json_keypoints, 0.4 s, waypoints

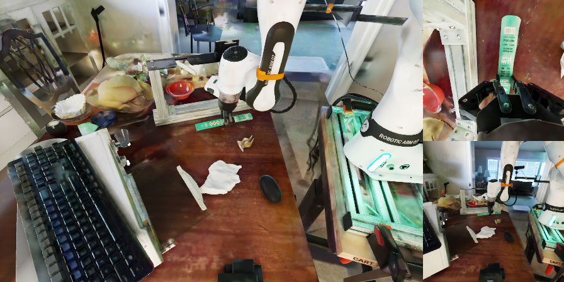R 490 -131 43, 11 -27 -96, -52 80 -28, 30. Camera 335 553 610, 21 -68 -70, -95 -30 0
{"arm": {"points": [476.2, -99.3, 157.6, 502.6, -151.3, 49.8, 476.4, -110.9, 35.6]}}

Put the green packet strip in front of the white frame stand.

{"arm": {"points": [487.3, -105.7, 140.7, 511.9, -142.6, 28.7, 501.1, -126.7, 22.9]}}
